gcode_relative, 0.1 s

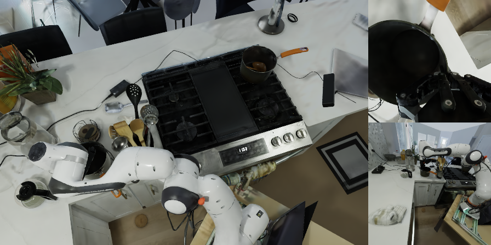R 713 150 109, 0 -7 -100, -27 96 -7, 4. Camera 138 176 1236, 25 -39 -89, -85 -53 0

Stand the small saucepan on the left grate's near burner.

G91 G1 X-18.5 Y9.0 Z13.8 A0.0 B-0.1 C-1.3 S0.3
